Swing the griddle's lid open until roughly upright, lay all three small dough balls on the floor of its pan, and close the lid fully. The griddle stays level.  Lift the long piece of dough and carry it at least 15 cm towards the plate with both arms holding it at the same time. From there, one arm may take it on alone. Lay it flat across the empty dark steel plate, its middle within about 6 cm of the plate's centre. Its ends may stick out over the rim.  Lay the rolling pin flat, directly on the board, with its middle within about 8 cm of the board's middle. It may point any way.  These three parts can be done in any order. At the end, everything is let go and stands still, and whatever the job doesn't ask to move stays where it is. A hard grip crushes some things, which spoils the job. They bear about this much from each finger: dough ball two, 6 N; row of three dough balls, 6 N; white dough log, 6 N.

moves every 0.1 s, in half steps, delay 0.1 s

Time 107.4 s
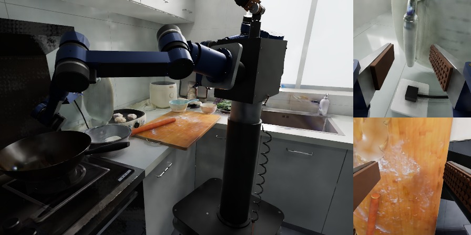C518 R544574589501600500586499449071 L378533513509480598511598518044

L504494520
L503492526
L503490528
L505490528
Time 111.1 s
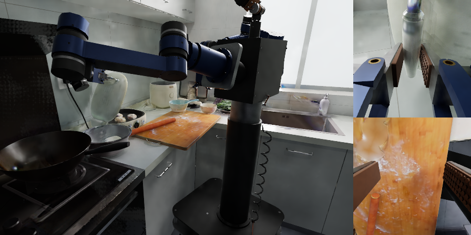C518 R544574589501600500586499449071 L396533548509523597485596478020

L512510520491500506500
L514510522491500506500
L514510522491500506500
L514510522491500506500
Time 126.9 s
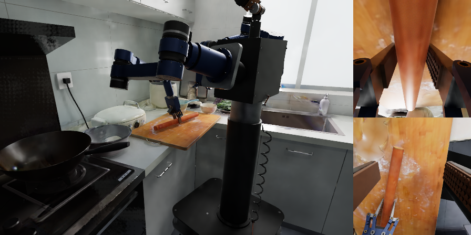C518 R544574589501600500586499449071 L504610561524594524430500571034

L500502500500502500532
L500500500500500500524
L500500500500500500506
hold
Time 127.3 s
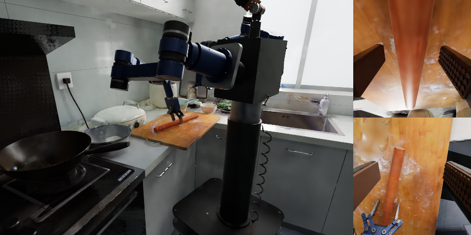C518 R544574589501600500586499449071 L504610561524594524431499572064

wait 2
L500468500
L500434500
L499410504
L498400502
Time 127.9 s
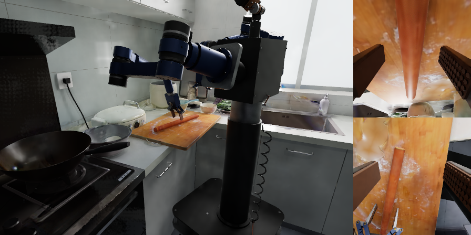C518 R544574589501600500586499449071 L504599561524594523431500572064

L498396502
L498396502
L499440504
L497482505
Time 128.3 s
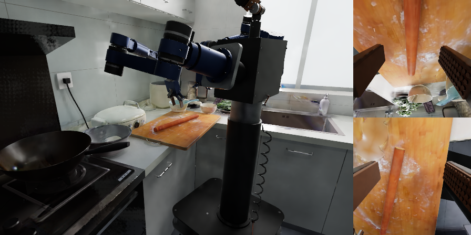C518 R544574589501600500586499449071 L504580562524594524431499572064

hold
hold
hold
hold
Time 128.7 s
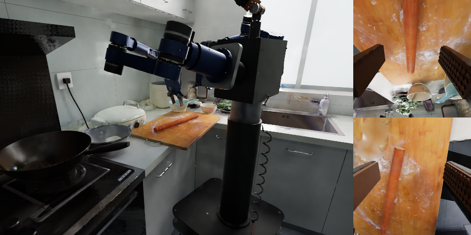C518 R544574589501600500586499449071 L504580562524594524431499572064

hold
hold
hold
hold
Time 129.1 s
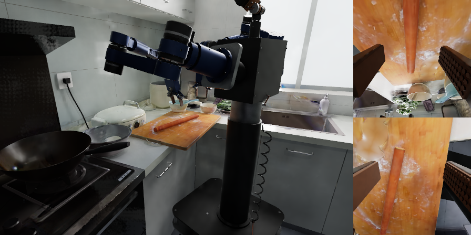C518 R544574589501600500586499449071 L504580562524594524431499572064

hold
hold
hold
hold
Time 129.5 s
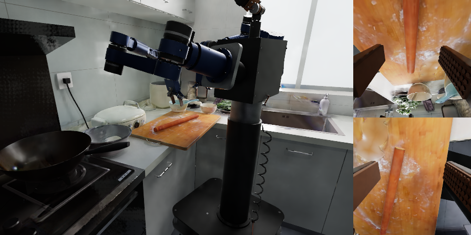C518 R544574589501600500586499449071 L504580562524594524431499572064

done
